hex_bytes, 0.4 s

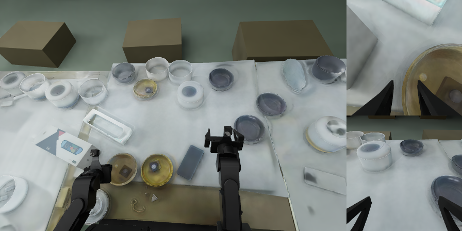R 160 663 307, 6 35 93, 100 -2 -6, 99. L -347 752 188, -2 83 56, 100 0 3, 35. Camera 786, -6 86 51, 100 7 0

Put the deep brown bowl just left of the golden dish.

80080080080080080001B8F27FB66C8027FC7FFA47
